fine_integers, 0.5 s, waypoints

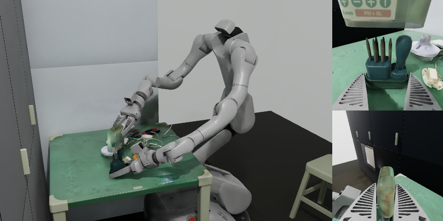R 666 190 216, 63 66 -41, 73 -69 0, 49. L 679 204 14, 63 -61 -48, -69 -72 0, 113. Camera 955 1693 877, -32 -88 -34, -94 34 0
66621,19029,21595,-21357,-9199,-13913,4922,67881,20361,1414,22471,-8988,13264,11262

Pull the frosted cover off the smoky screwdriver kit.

66220,18498,21678,-21314,-8843,-13804,3963,67649,20742,1659,22589,-8886,13217,12000
